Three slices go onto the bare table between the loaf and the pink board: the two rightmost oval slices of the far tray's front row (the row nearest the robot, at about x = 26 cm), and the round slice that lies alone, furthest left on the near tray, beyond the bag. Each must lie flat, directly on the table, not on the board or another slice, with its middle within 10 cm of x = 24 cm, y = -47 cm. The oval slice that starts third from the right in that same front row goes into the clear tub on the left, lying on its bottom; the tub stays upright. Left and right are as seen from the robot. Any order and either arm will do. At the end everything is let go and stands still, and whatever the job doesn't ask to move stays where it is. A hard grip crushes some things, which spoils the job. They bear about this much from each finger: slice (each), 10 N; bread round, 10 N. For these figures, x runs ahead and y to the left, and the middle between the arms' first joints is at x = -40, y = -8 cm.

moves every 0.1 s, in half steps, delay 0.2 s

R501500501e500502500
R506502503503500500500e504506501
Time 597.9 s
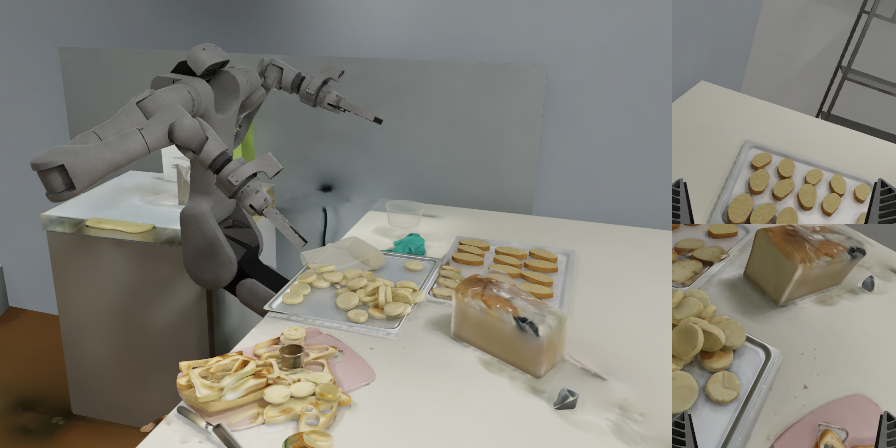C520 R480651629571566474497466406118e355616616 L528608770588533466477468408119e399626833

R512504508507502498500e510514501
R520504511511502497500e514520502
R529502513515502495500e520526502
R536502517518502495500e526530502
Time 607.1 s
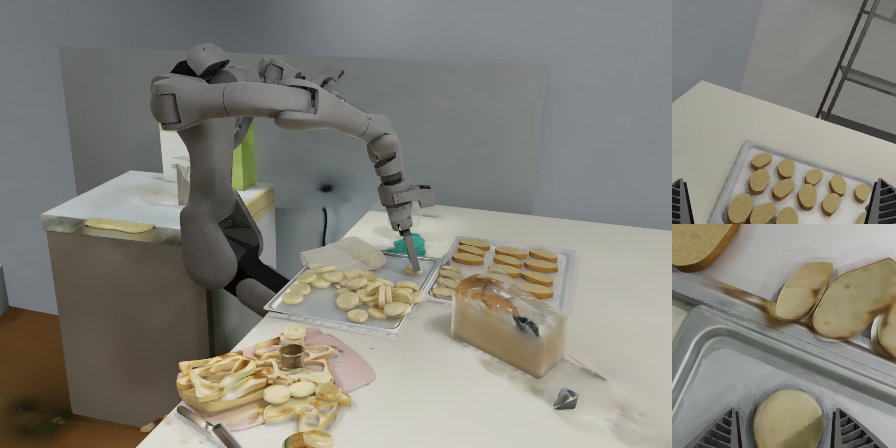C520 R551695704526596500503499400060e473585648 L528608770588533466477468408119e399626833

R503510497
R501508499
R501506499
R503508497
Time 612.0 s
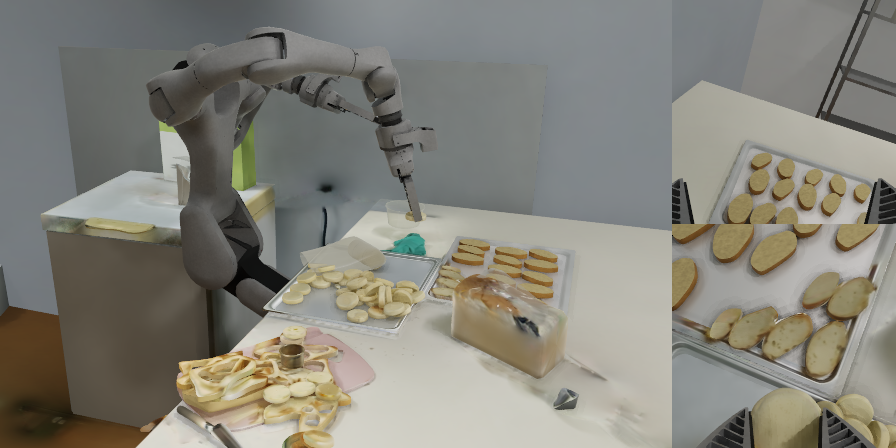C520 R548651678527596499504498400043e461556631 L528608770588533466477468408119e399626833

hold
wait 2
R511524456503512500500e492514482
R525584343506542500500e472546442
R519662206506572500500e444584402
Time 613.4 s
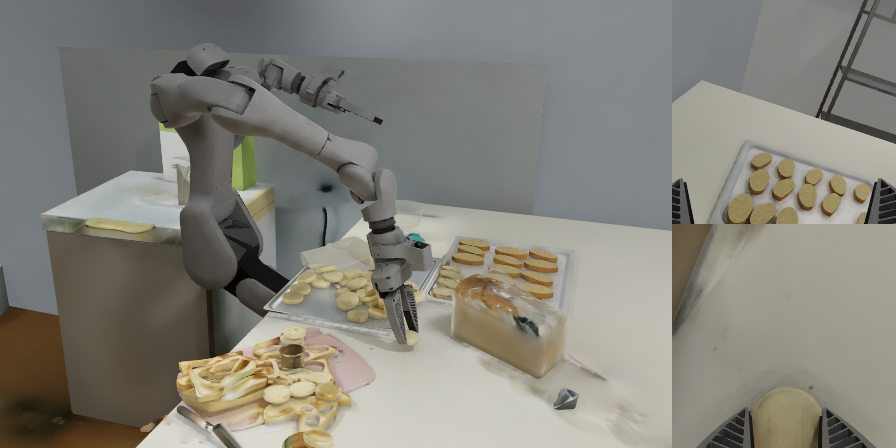C520 R535697598521597484444499417043e443577607 L528608770588533466477468408119e399626833

hold
hold
R501502496
R500502497
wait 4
R500508500
R500514500
R500510500500500500515
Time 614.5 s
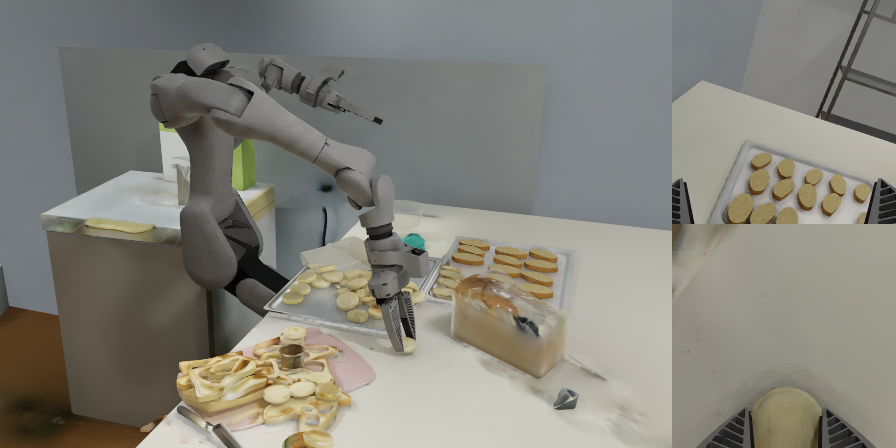C520 R535698598521596484444498417043e443578607 L528608770588533466477468408119e399626833

R503502500500500500515
R503488500500500500509
R501480501e490500493
R503460506501500499490e488492492
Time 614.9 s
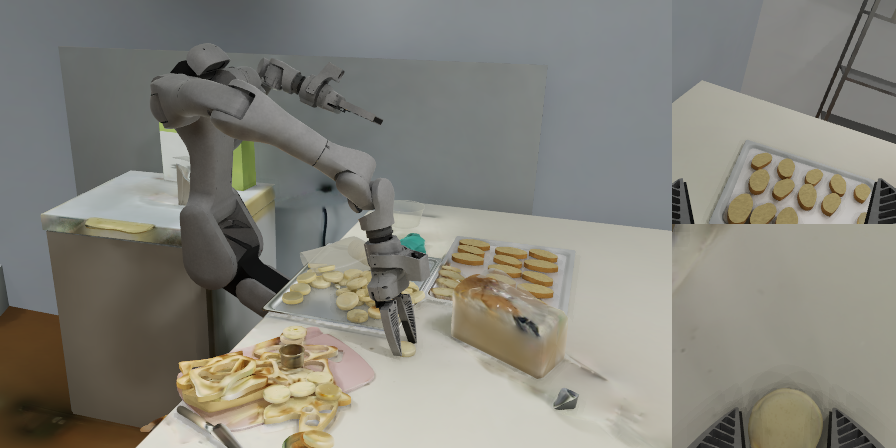C520 R535699597521596484444498417056e442578607 L528608770588533466477468408119e399626833

R502450507501500499490
R512424528500500500494
R525402550
R523432537
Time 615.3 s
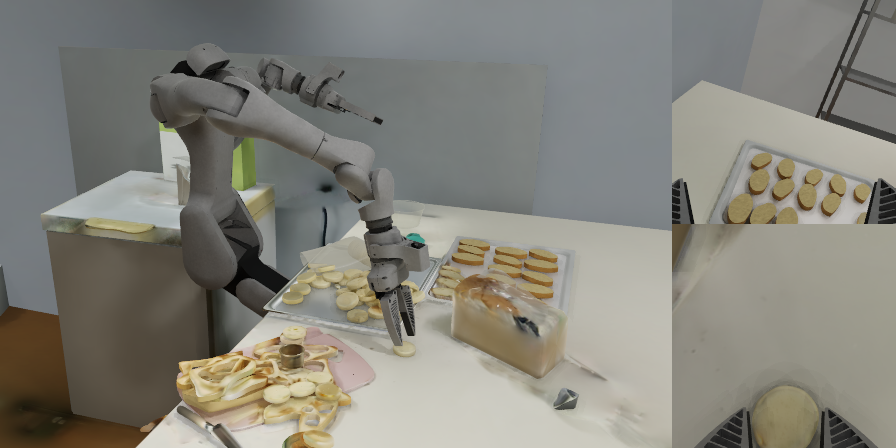C520 R535690599520597483443498418046e441576606 L528608770588533466477468408119e399626833

R513470515
R503492506
R503494506
R503494506
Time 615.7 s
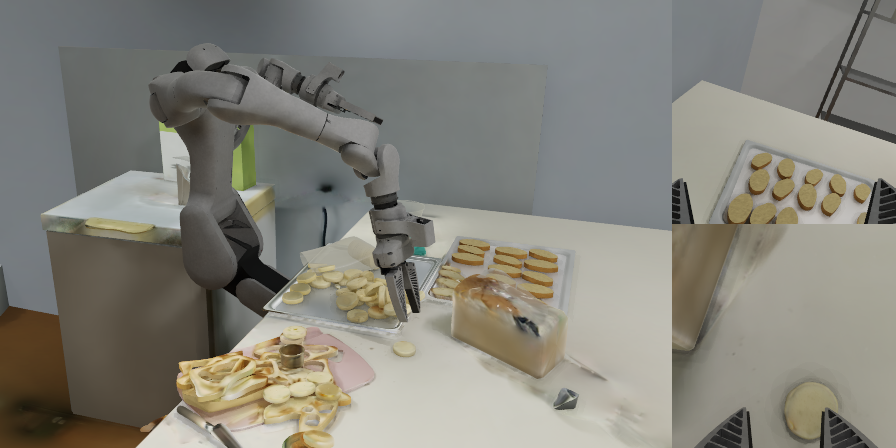C520 R538682603521596483444498417046e442572607 L528608770588533466477468408119e399626833

R503494503
R501496501
hold
hold
hold
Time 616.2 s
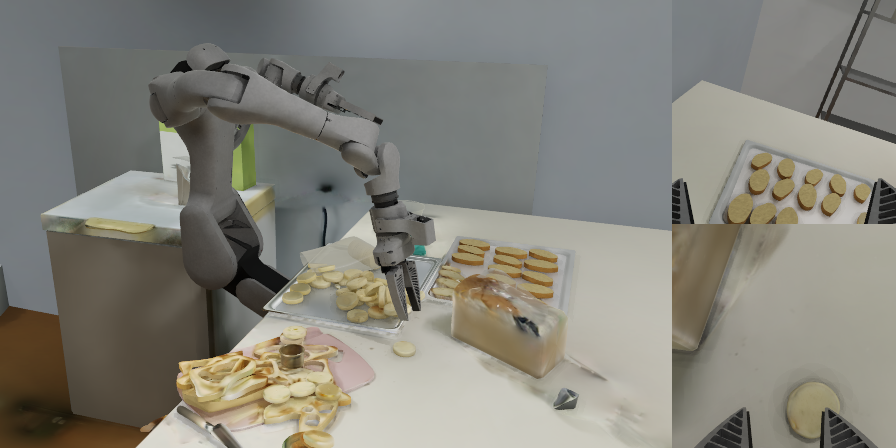C520 R538681604521596484444498417046e444572608 L528608770588533466477468408119e399626833

R512502511499498499500e507502504
R540506540496492499500e532510521
R572516584491486497500e564526546
R591530631490480496500e585542568
R593546676493478496500e591556587
R577554705497478497500e586564602
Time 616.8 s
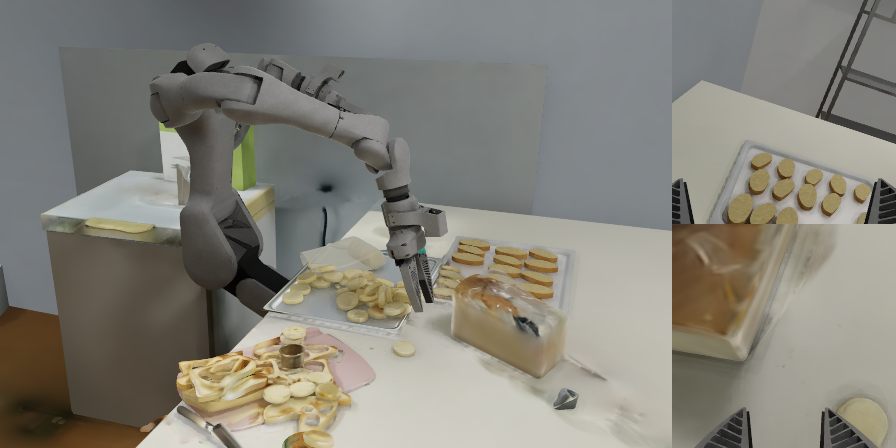C520 R552682619525595482451497413046e453576616 L528608770588533466477468408119e399626833

R553556710501480499500e572566602
R529550683503484500500e550558590
R512538620501490501500e529540560
R500522550e512520528
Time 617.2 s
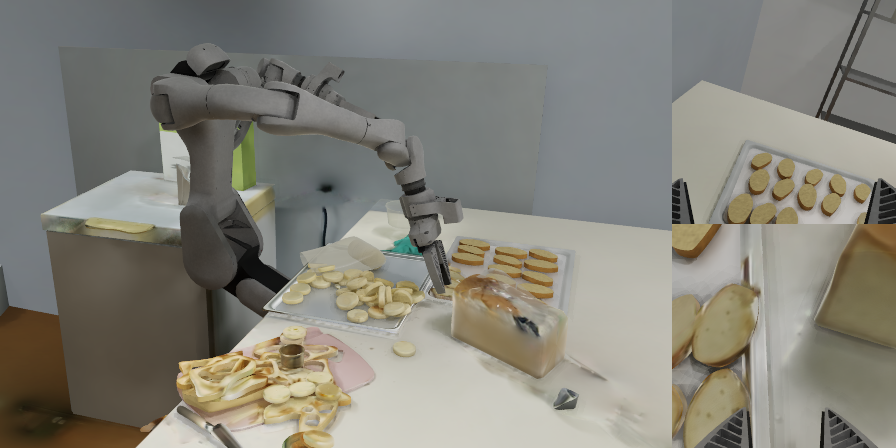C520 R565689659530595486462498408046e466585631 L528608770588533466477468408119e399626833

R500510508
R501504496
R501504496
R501504496
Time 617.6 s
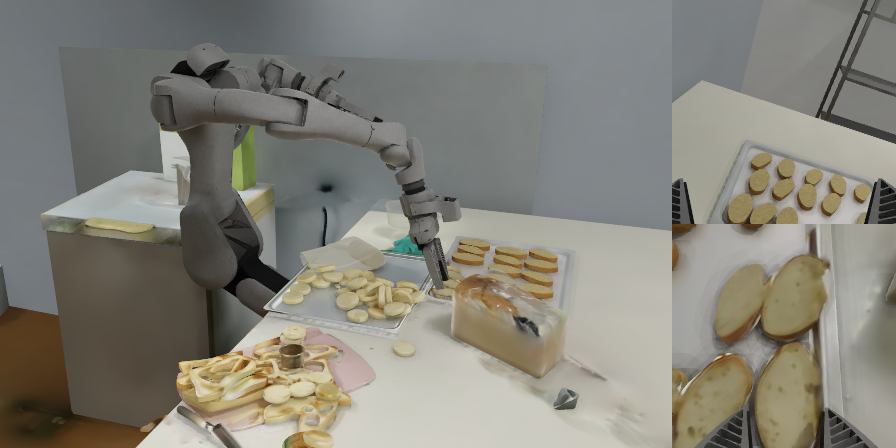C520 R565691666529595487464498407046e468589637 L528608770588533466477468408119e399626833

R501504496
hold
hold
hold
R501502499
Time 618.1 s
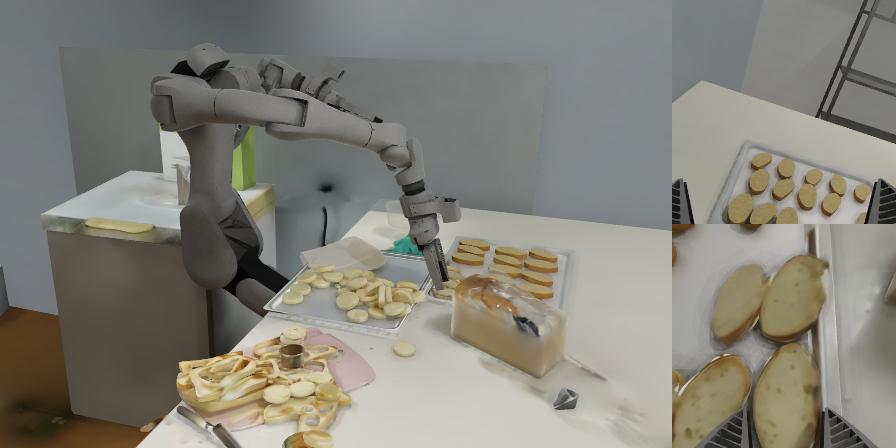C520 R565692665529595487464498407046e468589637 L528608770588533466477468408119e399626833

R501504499
R501506501
R501506501
R501508501
R500508500
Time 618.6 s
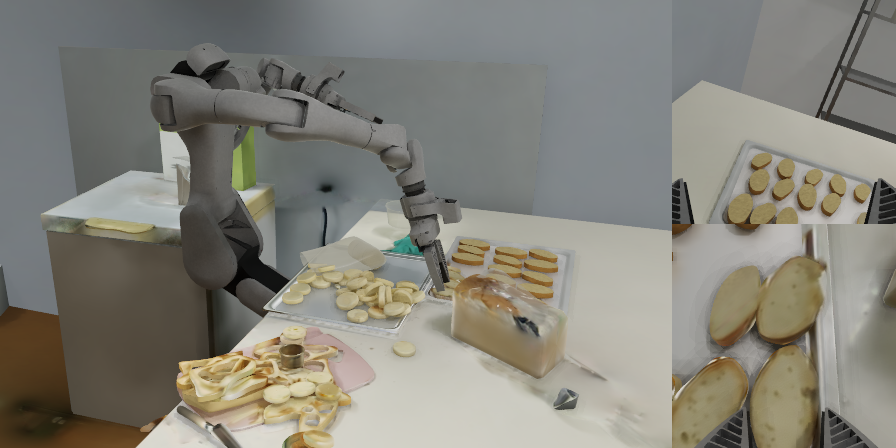C520 R565693665529595486463498407046e469589637 L528608770588533466477468408119e399626833

R499508501
R497508500
R497508500
R497508500
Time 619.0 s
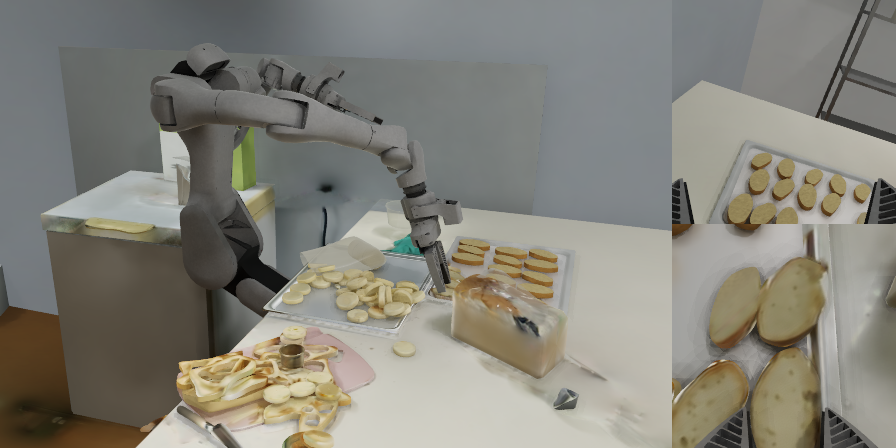C520 R566693665530595486463498407046e469590638 L528608770588533466477468408119e399626833

R497510500
R497510500
R497510500
R497510500
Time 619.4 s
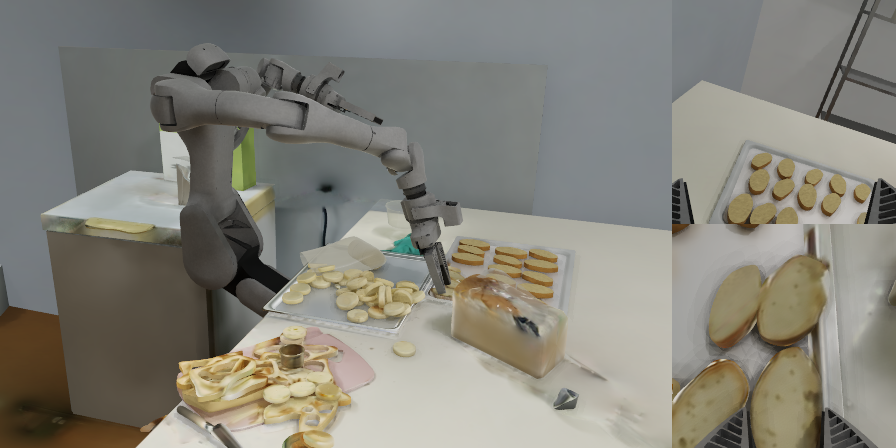C520 R566694665530595487463498407046e469591638 L528608770588533466477468408119e399626833

R497510500
R497508500
R497508500
R497508503
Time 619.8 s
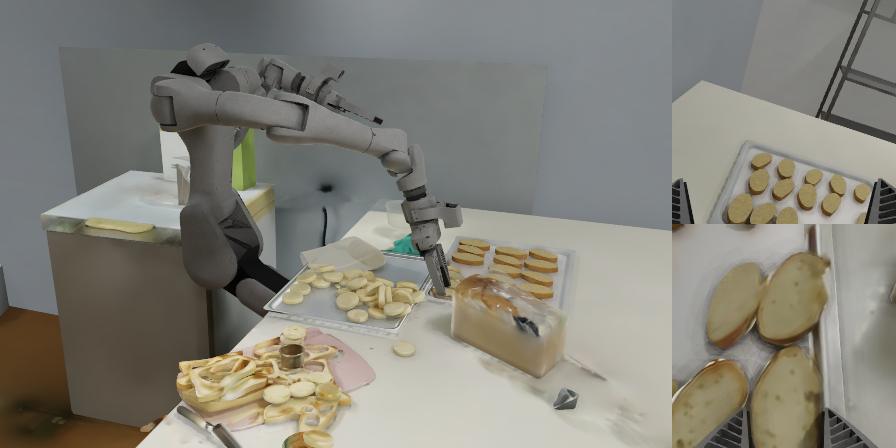C520 R566695665530595487463498407046e469591638 L528608770588533466477468408119e399626833

R497508503
R497508503
R499508501
R500508503
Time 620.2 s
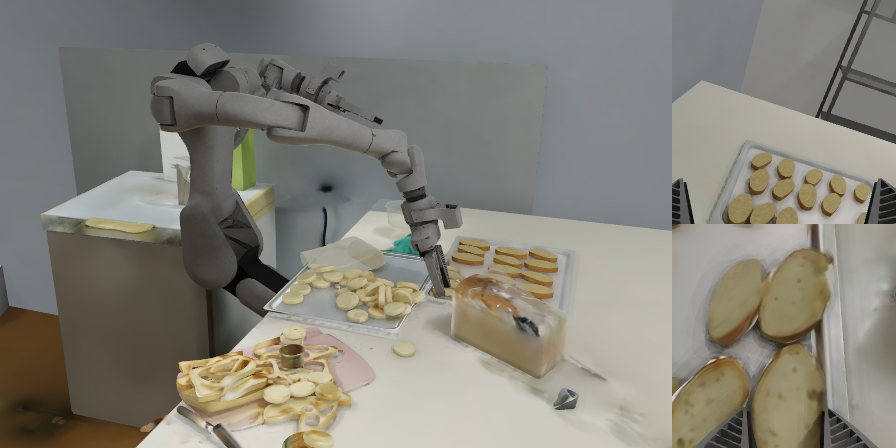C520 R566696665529595487464498407046e469592639 L528608770588533466477468408119e399626833

R500508503
R500508503
R500508503
R499506501
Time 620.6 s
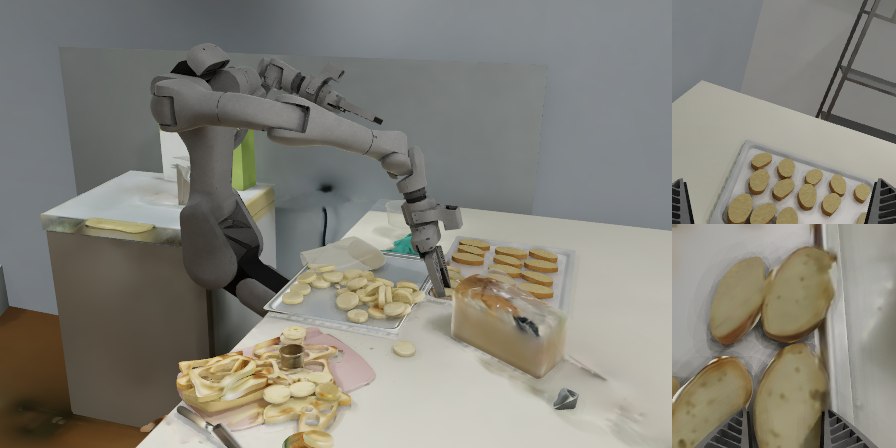C520 R566697666530595487463498407046e469593640 L528608770588533466477468408119e399626833

R497504500
R496504499
R496504499
hold
hold
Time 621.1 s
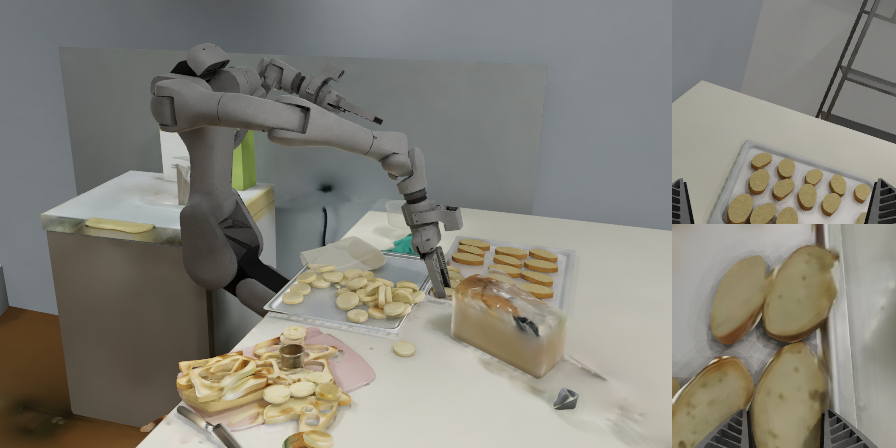C520 R566698666529595487464498407046e469593640 L528608770588533466477468408119e399626833

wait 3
R503500503
R504500504
R509502503
R510504501
R507504501501500501492
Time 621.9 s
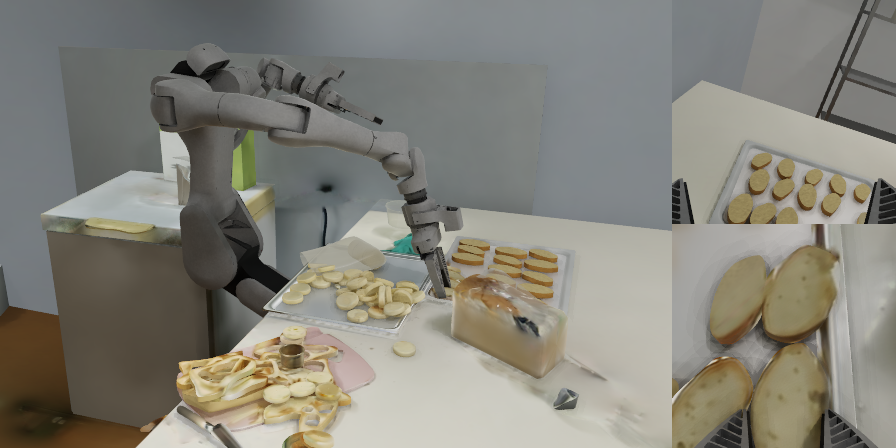C520 R567698666529595486464498407046e469593641 L528608770588533466477468408119e399626833

R500502503501500501492
R499502504501500499495
R500500506
R500498503
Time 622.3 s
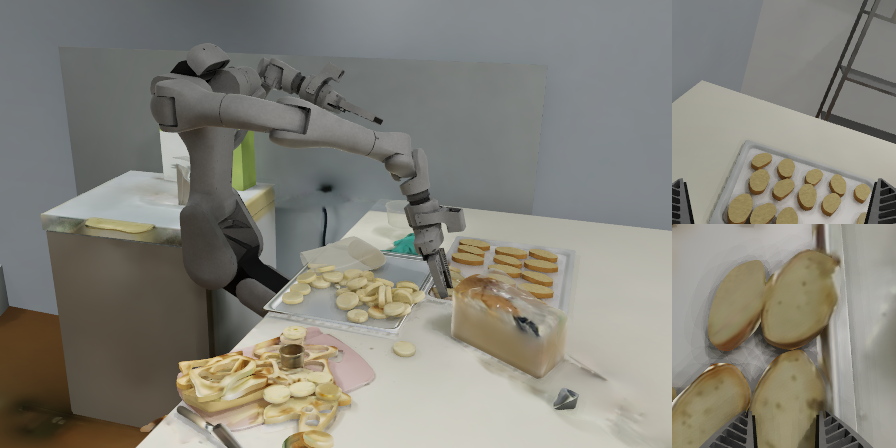C520 R568698665529595487464498407039e470594642 L528608770588533466477468408119e399626833

R502498504
R502488504
R502478504
R499460499
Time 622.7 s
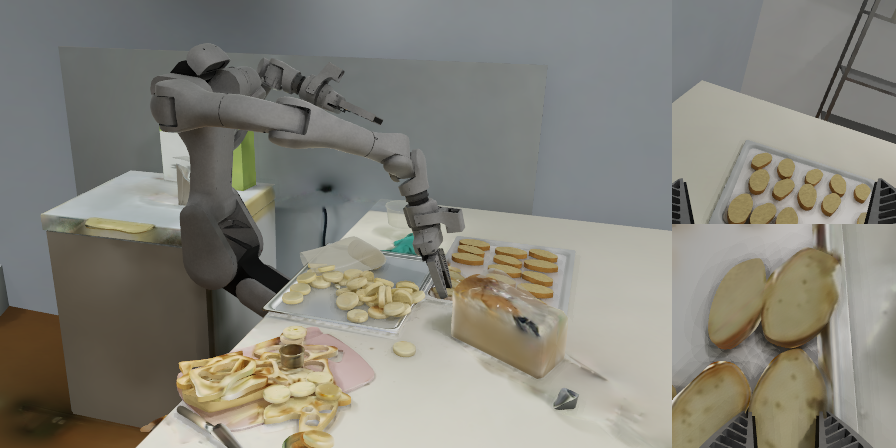C520 R568698666530595487464498407039e469593641 L528608770588533466477468408119e399626833

R497446492
R489422471
R484406452
R482394440
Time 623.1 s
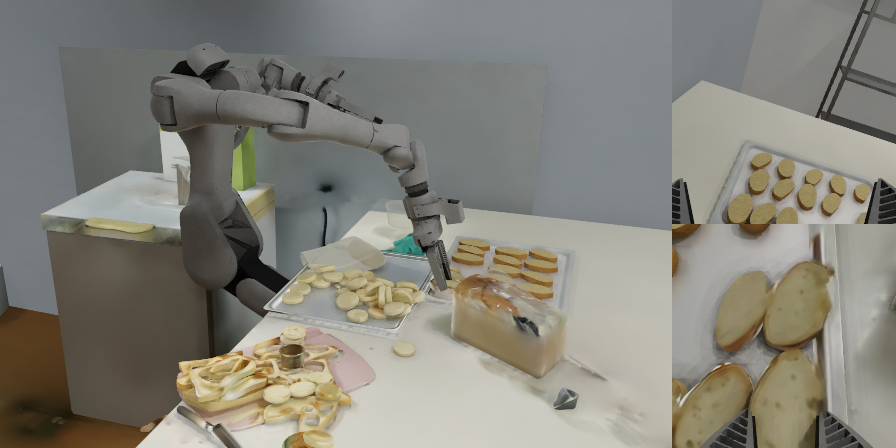C520 R566689664529595487464498407039e468587637 L528608770588533466477468408119e399626833

R481390438
R481388438
R479388440e468422464
R479390440e466422472
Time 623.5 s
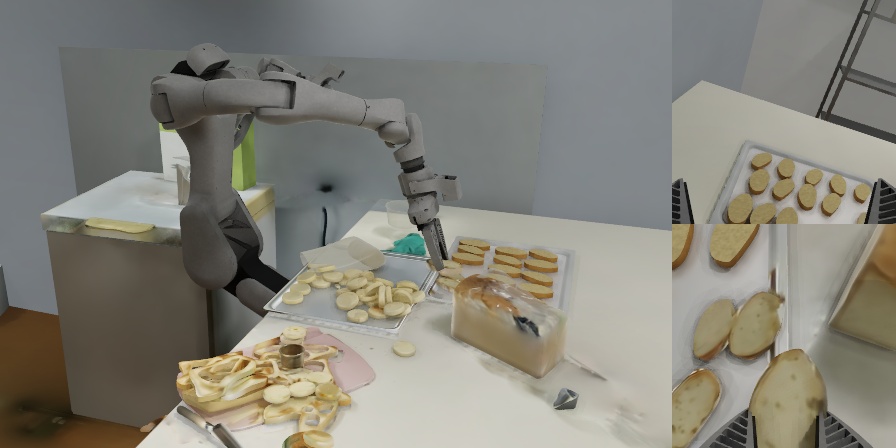C520 R561670653529595487464498407039e463575627 L528608770588533466477468408119e399626833

R484386441
R481388441
R476392437
R487432461e480454495
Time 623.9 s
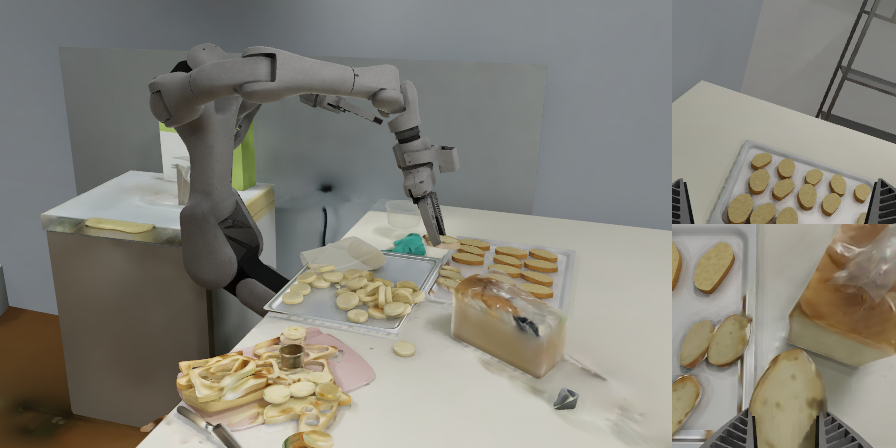C520 R557650641529595487465499407039e457563621 L528608770588533466477468408119e399626833

R498470485e493472505
R503488503
R503494506
R503496506
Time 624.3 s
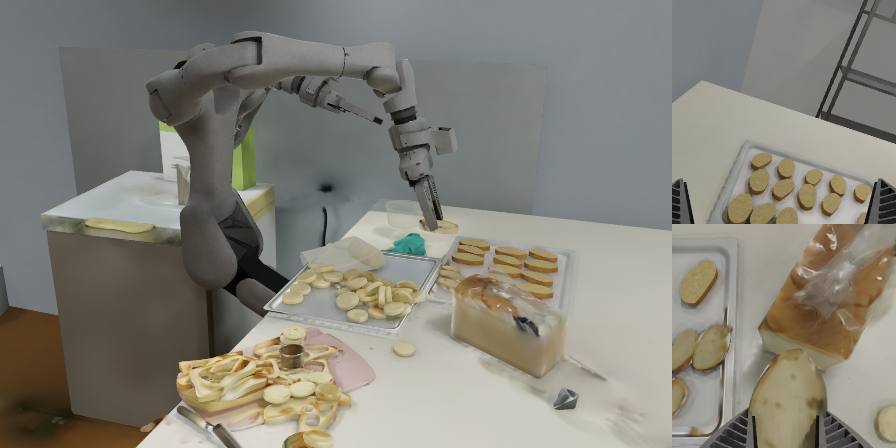C520 R555641636529595487464498407039e453557620 L528608770588533466477468408119e399626833

R502496504
R502498504
hold
hold
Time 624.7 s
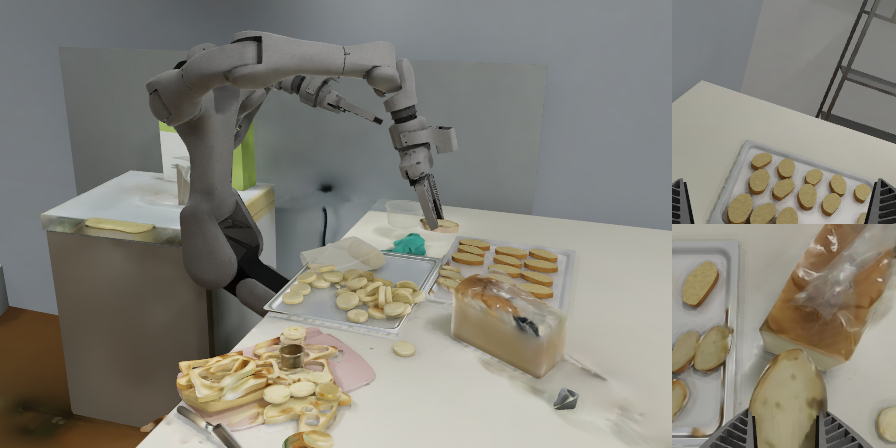C520 R555641636530595487464498407039e453558619 L528608770588533466477468408119e399626833

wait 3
R499512483500502500500e498506496
R498548435501508499500e488522478
R487602367499516499500e470544456
R465646323499522499500e455562442
R438672308500520500500e441572437
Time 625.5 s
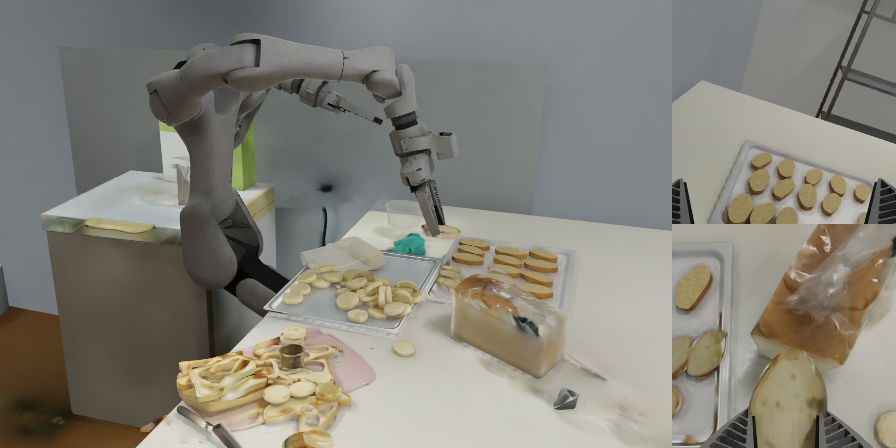C520 R555649625531594486460500409039e450562615 L528608770588533466477468408119e399626833

R410678312500516503500e433574440
R392668337500512506500e432568450
R396640376500510506500e439554463
R424592424500506503500e457534476
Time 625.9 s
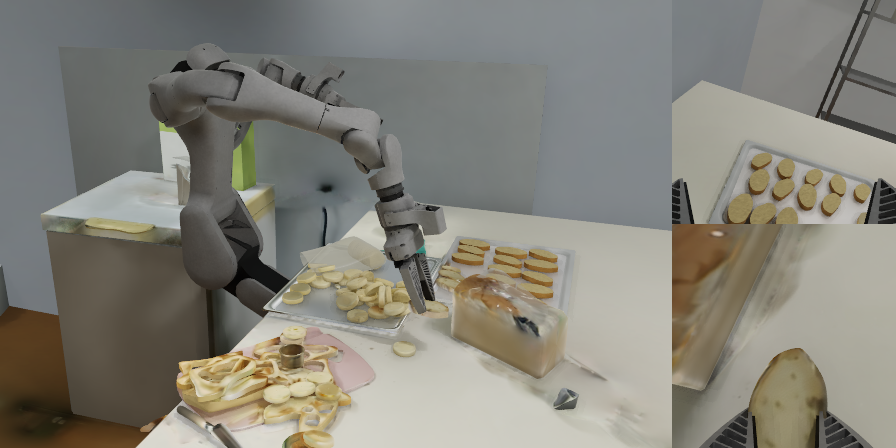C520 R541682590529594483451499413039e440573606 L528608770588533466477468408119e399626833

R462542467e477514490
R487512491
R494506495
R494506492
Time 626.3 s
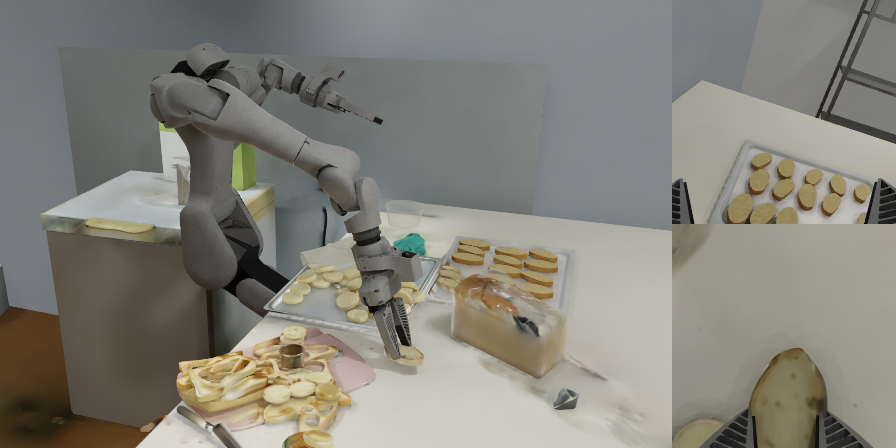C520 R532693581527595483448499414039e434578602 L528608770588533466477468408119e399626833

R494504492
R494504492
R495504493
R497504494
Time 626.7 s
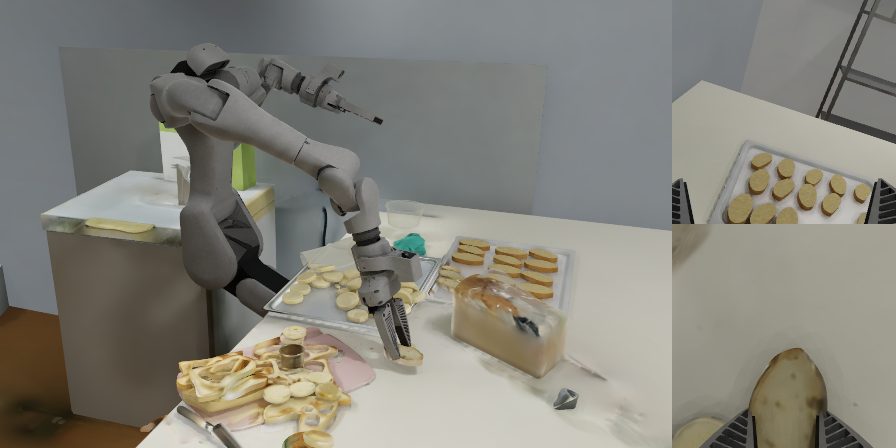C520 R532693581527595483448499414039e433578602 L528608770588533466477468408119e399626833

R497502497
hold
hold
hold
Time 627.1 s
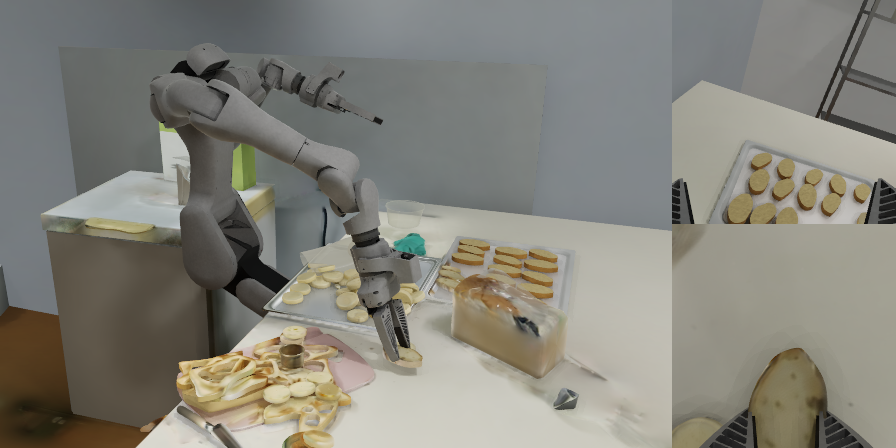C520 R531693580527595482448499414039e433579602 L528608770588533466477468408119e399626833

hold
R500512500
R500524500
R499526501
R500520503
R501518501
R501510501500500500514
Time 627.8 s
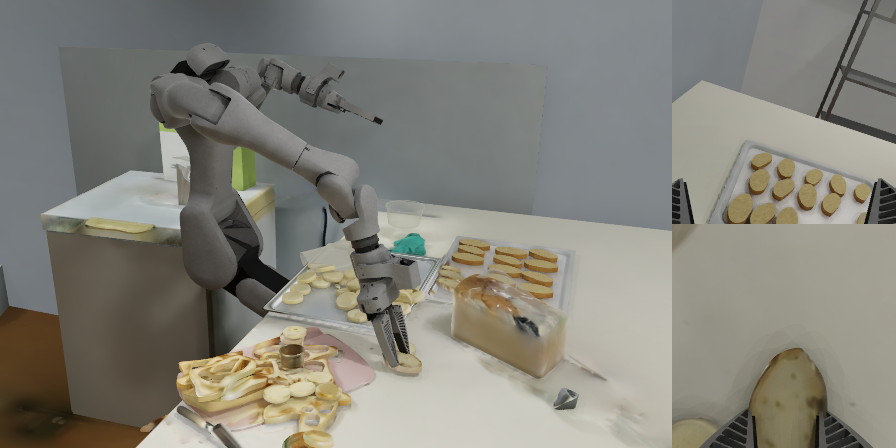C520 R531697580527595482448499414039e434580602 L528608770588533466477468408119e399626833

R501504501500500500514
R501490501500500500509
R500480503
R500460506500500500496
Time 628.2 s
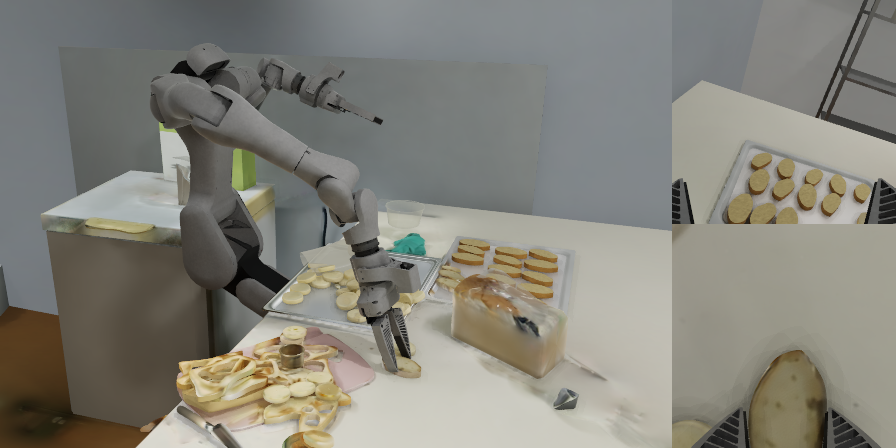C520 R531698580527595482448499414051e434580602 L528608770588533466477468408119e399626833

R502446510501502499500
R505424532503510494500
R508406553503518491500
R513432539501512493500
